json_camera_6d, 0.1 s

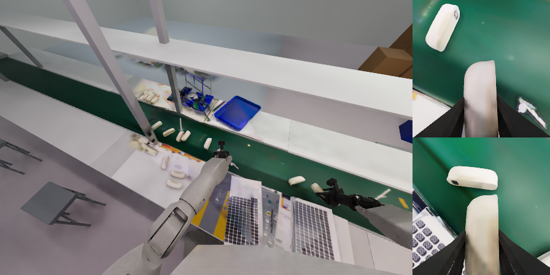R 689 334 787, -21 10 97, 92 -31 23, 39. L 100 129 946, 1 6 100, 100 0 -1, 39. Base. Camera 918, 0 -60 -80
{"right": {"position": [0.689, 0.334, 0.787], "rotation": [-0.326, -0.945, 0.023, 0.922, -0.312, 0.231], "gripper": 0.039}, "left": {"position": [0.100, 0.129, 0.946], "rotation": [-0.003, -0.998, 0.060, 1.000, -0.003, -0.005], "gripper": 0.039}, "base": [0.000, 0.000, 0.000]}

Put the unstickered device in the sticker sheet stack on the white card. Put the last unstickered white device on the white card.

{"right": {"position": [0.684, 0.334, 0.787], "rotation": [-0.333, -0.943, 0.028, 0.919, -0.317, 0.234], "gripper": 0.000}, "left": {"position": [0.099, 0.127, 0.942], "rotation": [-0.003, -0.998, 0.058, 1.000, -0.004, -0.013], "gripper": 0.000}, "base": [0.000, 0.000, 0.000]}
